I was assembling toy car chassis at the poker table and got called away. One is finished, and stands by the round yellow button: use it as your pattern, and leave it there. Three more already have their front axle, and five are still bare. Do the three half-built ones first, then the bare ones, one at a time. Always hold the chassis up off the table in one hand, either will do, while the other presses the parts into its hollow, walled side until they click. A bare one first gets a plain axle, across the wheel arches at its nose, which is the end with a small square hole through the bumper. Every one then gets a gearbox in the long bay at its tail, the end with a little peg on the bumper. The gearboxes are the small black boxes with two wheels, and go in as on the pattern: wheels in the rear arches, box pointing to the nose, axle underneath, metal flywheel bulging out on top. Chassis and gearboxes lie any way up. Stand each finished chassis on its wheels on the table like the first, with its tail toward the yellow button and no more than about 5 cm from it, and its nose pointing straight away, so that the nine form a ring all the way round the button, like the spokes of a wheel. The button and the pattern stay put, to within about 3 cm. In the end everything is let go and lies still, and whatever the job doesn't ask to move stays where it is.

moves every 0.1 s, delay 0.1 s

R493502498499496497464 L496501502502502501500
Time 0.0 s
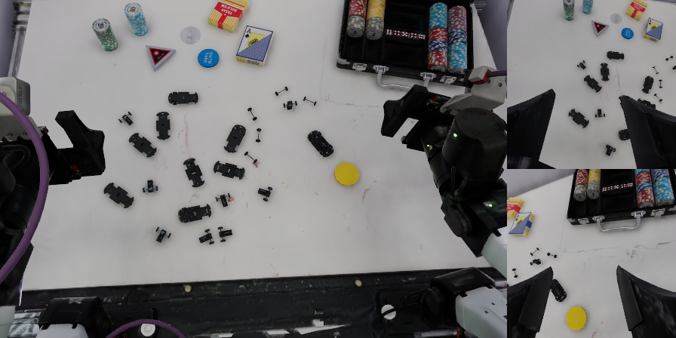C568 R568657344500530595596527491082 L432638321503536593599486502082

R486504495497493495464 L492502503504505502500
R466510488494482488475 L482504508509511505500
R448515482490473481500 L476501513515518508500
R431519476487463474500 L478497516519523510500
R423521474486458470500 L485491517521528511500
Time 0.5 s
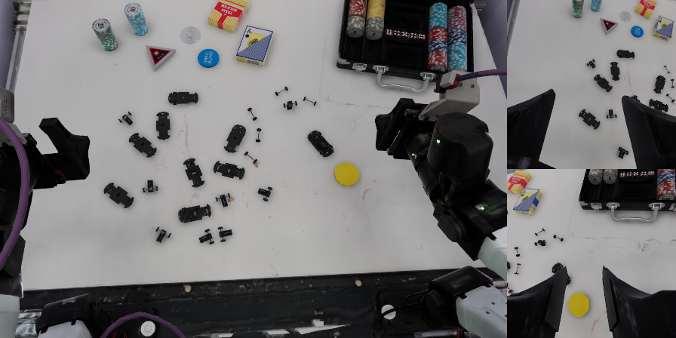C568 R552664337480543588598511517046 L420645323506532595599487498082

R419517473486454468500 L497487516519527511500
R418517472487453467500 L501484512518524510500
R419518471487453467500 L507483507515518509500
R420520470487453467500 L507483503512513508500
R422522469487452467500 L506487502509508506500
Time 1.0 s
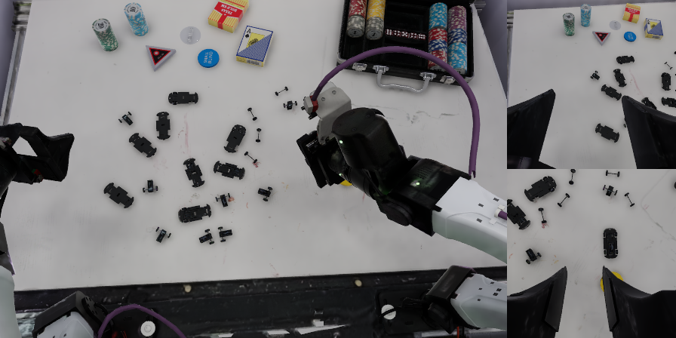C568 R521673326459569560574487566046 L418644326522522595597493479082

R423522469486452468500 L504491501506506505500
R424524467485451468500 L502493501505504504500
R426525466484451468500 L502495500504503504500
R433527466485454469500 L501496500503502503500
R442528465485456470500 L500498500
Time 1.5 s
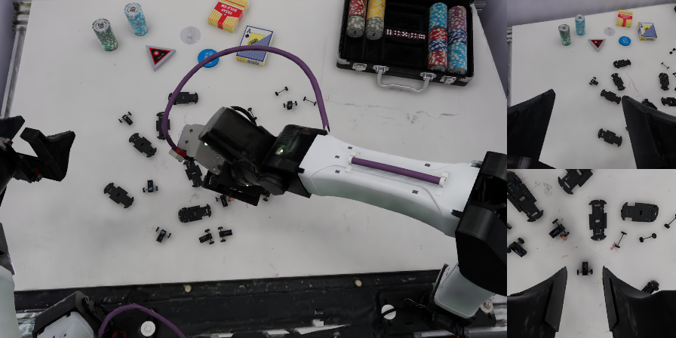C568 R486684316465591522519483597046 L419642327526518595597498474082

R461526470487464474500
R475522475489471478500
R494516482491481484500
R502511487494488489500
R508504490496492493500
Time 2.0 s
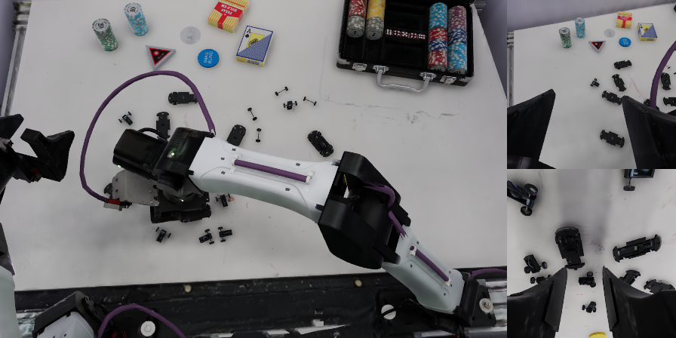C568 R472695309482598503485494599046 L419642327526518595596499473082

R505498493497495496500
R501496495498496498500
R500496495498497499500
R499497495499497499500
R499498495499497499500
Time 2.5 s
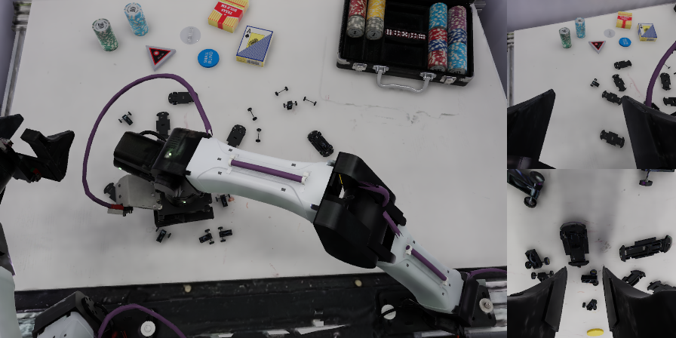C568 R474695309485599502482496598046 L419642327526518595596499473082

R499498496
R499499496
R500500497
hold
hold
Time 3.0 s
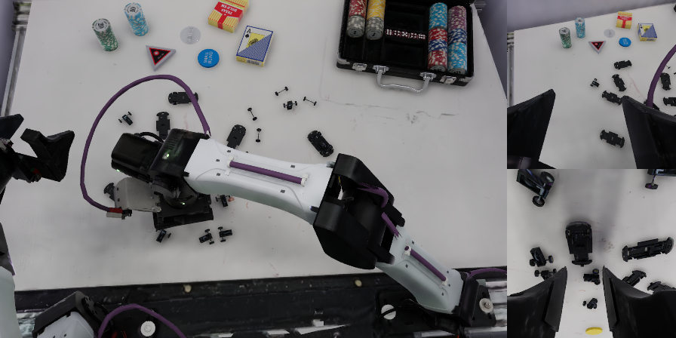C568 R474695307486599500480497598046 L419642327526518595596499473082

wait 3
R501506500499500499500
R503513499499500497500
R504517498498500496500
R505518498498500496500
R504512499
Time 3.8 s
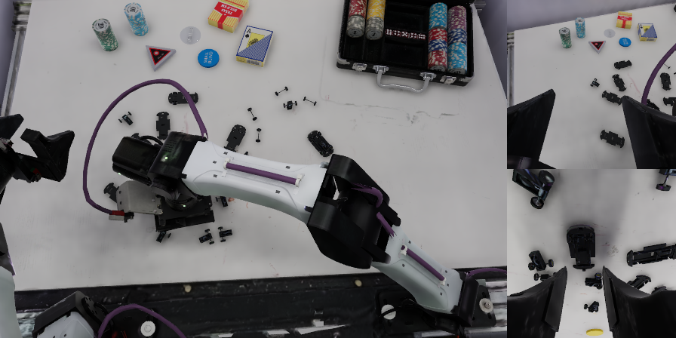C568 R475699307489599499480499598046 L419642327526518595596500473082

R502505499
R502502500
R502501500
R502501500
R502502500
R502502500
R502502500
R502501500
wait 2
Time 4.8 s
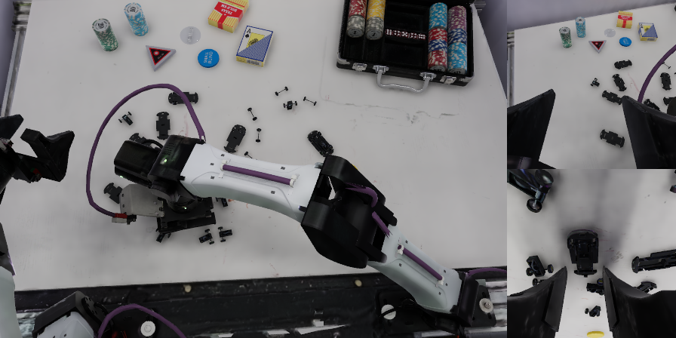C568 R475700307490600498479500598046 L419642327526518595596499474082

hold
hold
R500499500500501500473
R500500500500501500473
R501500500500501500480
R501499499500501500493
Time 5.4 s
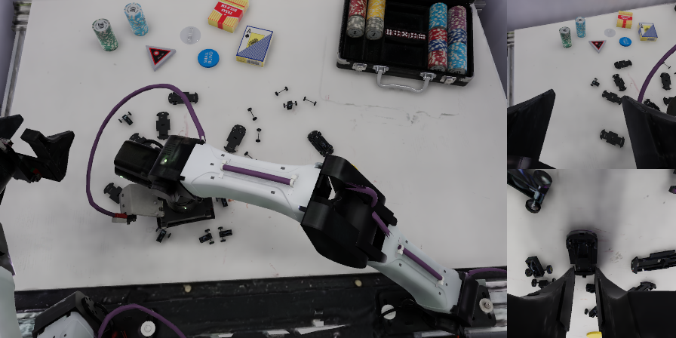C568 R475700307490599498479499598027 L419642327526518595596499474082

R501500499500501500493
R501500500500501500493
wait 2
R501499500
hold
R500493500500500501490 L508500499500504499465
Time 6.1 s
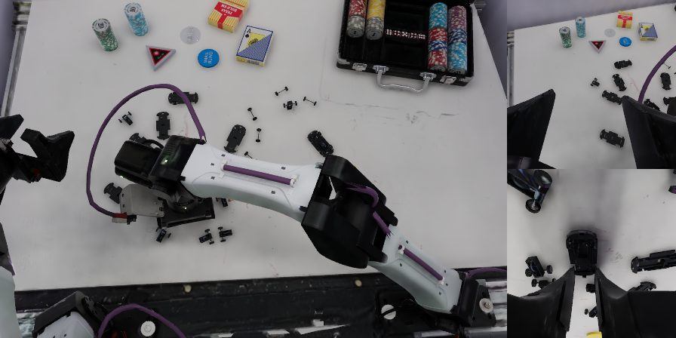C568 R475700307490599499479499598027 L419642327526518595596499474082

R498487500501500502490 L515500498501508499465
R500481500 L536499494502518497475
R503474499501500503490 L556499491504528495500
R511455500499501513490 L579496487506538494500
R517436502498501523490 L590492484508545493500
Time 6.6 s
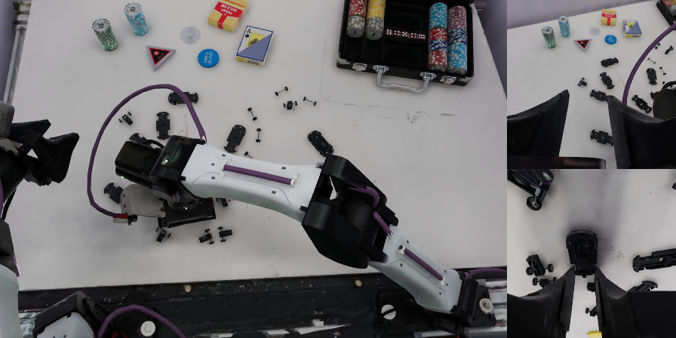C568 R477700306491600497479501598027 L431644325544517588590495457047

R521419507497502543490 L595488482510547492500
R515408520498503560490 L594487481511548492500
R512412525498502571490 L592487481512547492500
R503416527499500576490 L590487482512546491500
R496425524500498575490 L584485484512541491500
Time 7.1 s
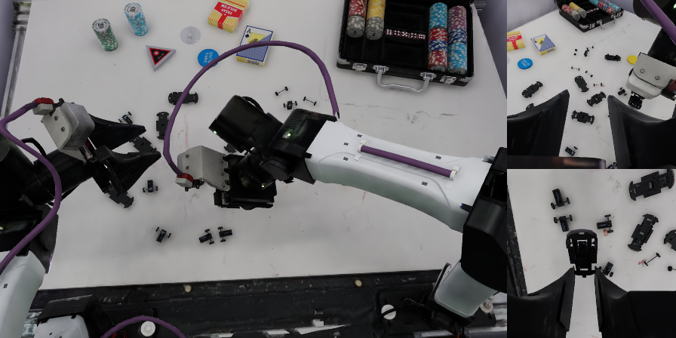C568 R497675308439579493493503600027 L468645320587505548549490413047

R495428519501496573490 L578483484513537491500
R494430516502495565490 L564479486514529492500
R494427514505494559490 L552475491515523493500
R496429512507494550490 L536471497515514494500
R500433509508494544490 L525472500513508495500
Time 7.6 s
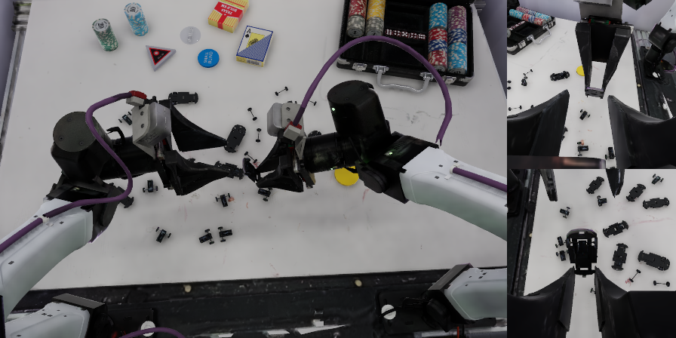C568 R500663314403525495497509600027 L493647316599498512512491401047

R502442507508495536490 L514478501510504496500
R503452507508496529490 L508482502507502497500
R502464505507497521490 L506485503506502497500
R501469504507498516490 L505485503505501498500
R500475503507499511490 L505486503505501498500
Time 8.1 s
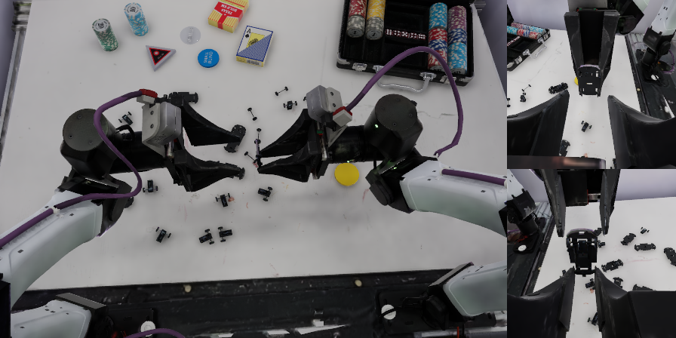C568 R502651315400495492492506599027 L495645315599495510509495401047

R499482505506500507490 L505486502505501498500
R499489506504501504490 L504488502504501498500
R499493507503502503490 L502493501
R499495508503502503490 L505497501
R499496508503502502490 L509500501
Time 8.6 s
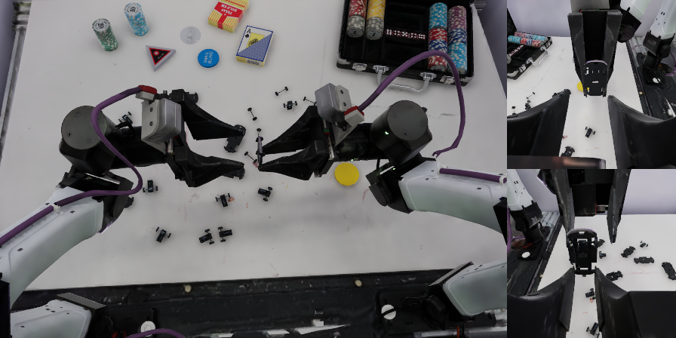C568 R502648314401490490490502599027 L496641316599493508508500400047

R498497507 L511501502
R498495505 L511501503
R498495504 L506502505
R498495504 L503502504
R499495504 L500503505
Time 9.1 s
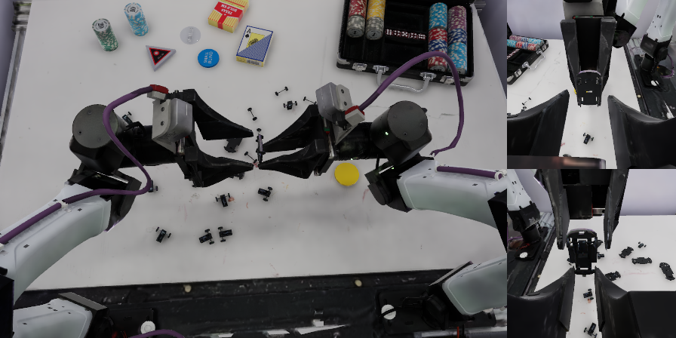C568 R502648315401490491491502600027 L500641315600493506506499400047

R499497503 L500503504
R499498501 L500503503
L500503503
L500503503
L500503502
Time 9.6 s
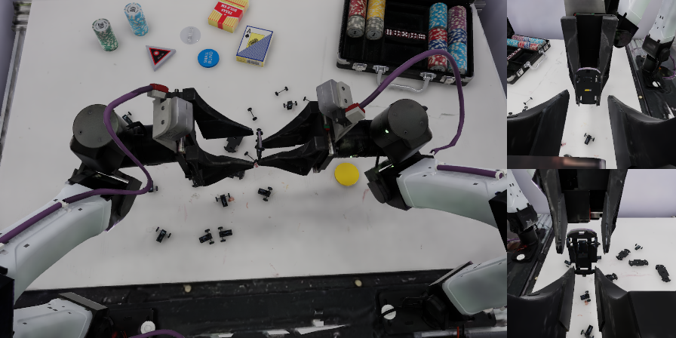C568 R501647316401489492492500600027 L500641316599492508508499400047

L500503501
L500502500
hold
hold
hold
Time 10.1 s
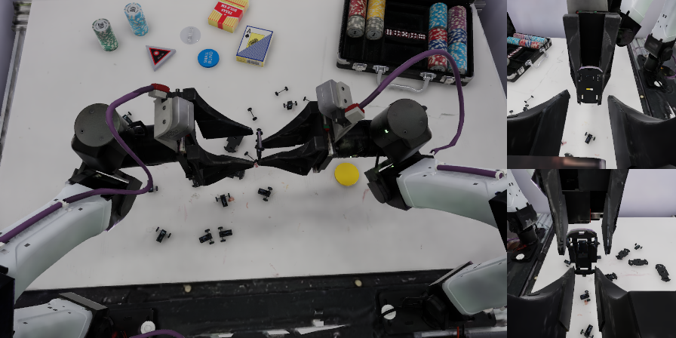C568 R501647316401489492492501600027 L500642316599493508508499400047

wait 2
L503499500
L506499500
L509499501
L510499502
L507500503
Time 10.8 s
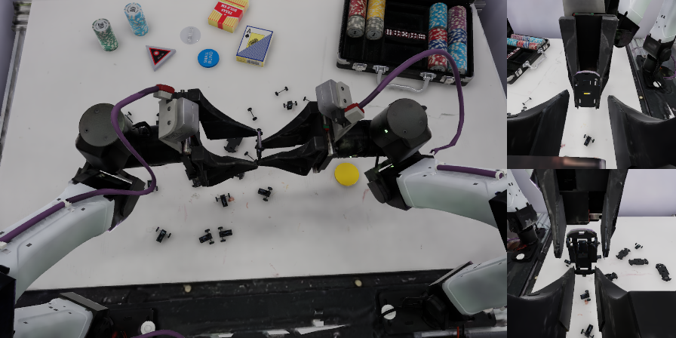C568 R501648316401490492492501600027 L502642316600493507507499400047

L505500503
L502500503
L501499502
L501499502
hold
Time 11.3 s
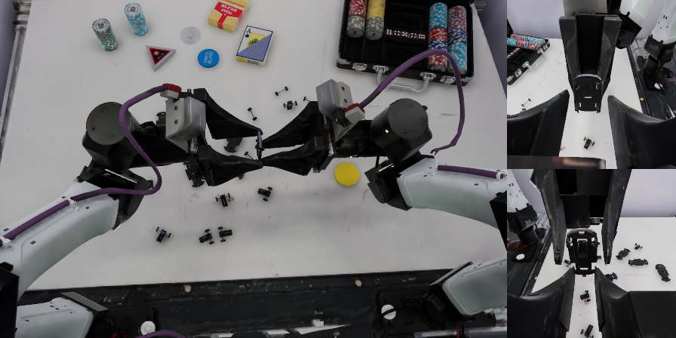C568 R501647316401489492492501600027 L503642316599493508508499400047

hold
hold
hold
hold
hold
L500500500500500500460
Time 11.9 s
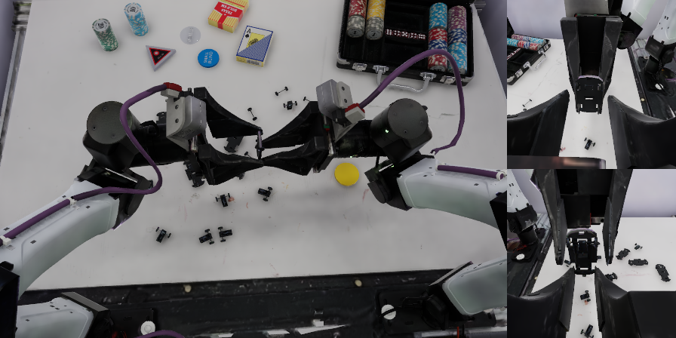C568 R501647316401489492492501600027 L503642317599493508508499400047

L500500500500500500460
L500500500500500500465
L500500500500500500473
L500500500500500500473
L499500500500500500473
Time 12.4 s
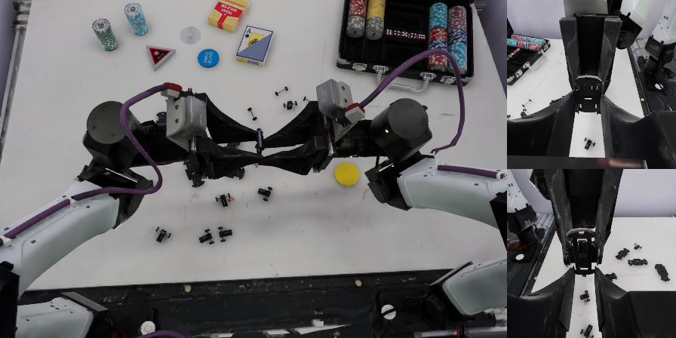C568 R501647317401489492492501600027 L504642317599493508508499400028

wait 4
R500500500500500500514
R500501500500500500510
R501501500500500500508
R501500500
R500500499
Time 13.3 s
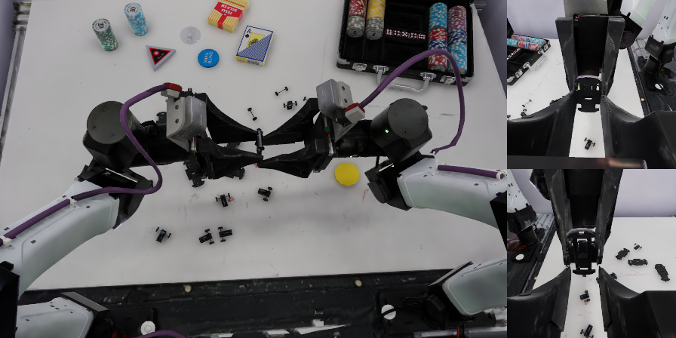C568 R501647317401489492492501600037 L504642317599493508508499400028

R500500499
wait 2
R509501500 L493500499
R517502500499500499500 L485499499
R522507500498501493500 L464499499500495501490
R523514499496502487500 L445499499499490502490
R517525495493503480500 L425500498498480503490
R512536496491504474500 L417503499496473504490
